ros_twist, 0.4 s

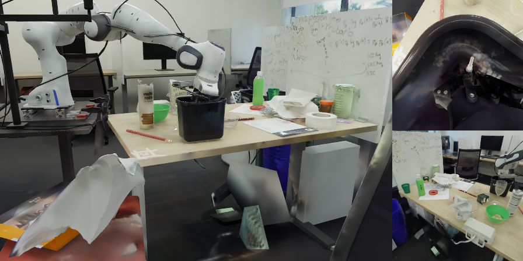R 611 -357 45, -25 15 -96, 64 76 -5, 14. Camera 451 -1581 382, 14 95 -27, 99 -14 0

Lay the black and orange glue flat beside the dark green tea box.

twist: {linear: {x: 0.010, y: -0.018, z: 0.082}, angular: {x: -0.05, y: -0.02, z: -0.09}}
gripper: {position: 0.000}
